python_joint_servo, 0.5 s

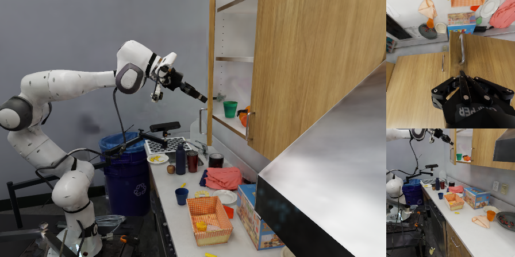R joints 7 -38 -1 -124 1 143 -2, 519 50 678, 83 10 -55, -13 99 -1, 0. Camera 487 -865 841, -1 96 -29, 100 1 0
arm.servo_j([0.119, -0.671, -0.024, -2.164, 0.012, 2.490, -0.041])
arm.gripper.move(0.000)

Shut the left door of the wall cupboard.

arm.servo_j([0.266, -0.388, -0.177, -1.925, 0.151, 2.524, -0.256])
